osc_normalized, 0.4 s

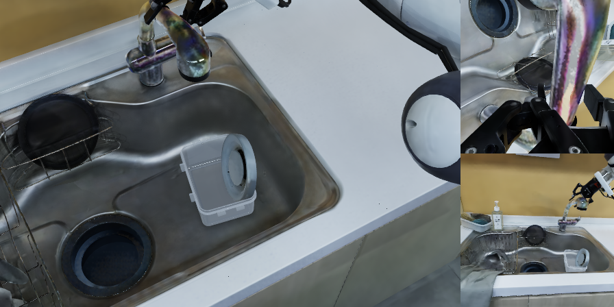R 770 72 521, 9 69 -72, 26 68 69, 46. Camera 91 341 1153, 50 -30 -81, -51 -86 0

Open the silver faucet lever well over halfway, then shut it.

[0.008, -0.269, 0.065, -0.141, -0.237, 0.024, -0.05]
